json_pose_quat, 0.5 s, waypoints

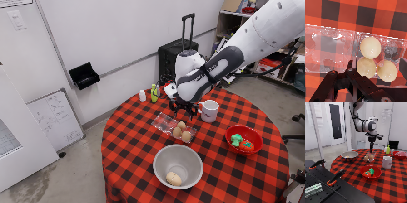R 696 -35 105, 0 -1 -100, -92 -39 0, 69. Camera 302 498 743, 59 -51 -63, -69 -72 -5
{"arm": {"position": [0.696, -0.035, 0.105], "rotation": [0.002, 0.834, -0.552, 0.003], "gripper": 0.069}}

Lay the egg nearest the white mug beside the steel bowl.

{"arm": {"position": [0.708, -0.037, 0.057], "rotation": [-0.001, 0.842, -0.539, 0.000]}}
